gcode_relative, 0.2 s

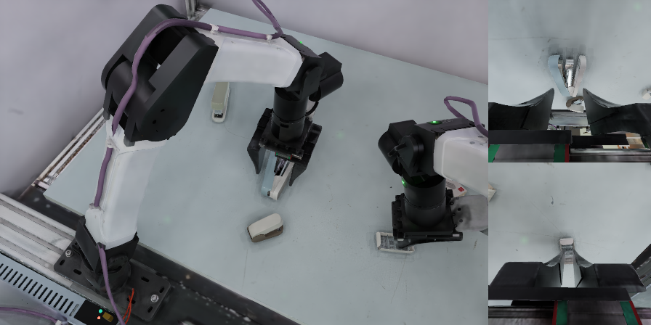R 279 -121 34, 6 -35 -94, -96 -28 4, 16. L 308 137 39, 0 0 -100, 7 -100 0, 61. Camera -120 -2 704, 52 25 -82, 44 -90 0

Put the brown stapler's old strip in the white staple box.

T1 G91 G1 X0.1 Y-0.3 Z1.1 A0.1 B0.2 C-0.1 S17.3
T2 G91 G1 X-1.1 Y0.4 Z-0.7 A0.1 B0.1 C0.0 S59.6
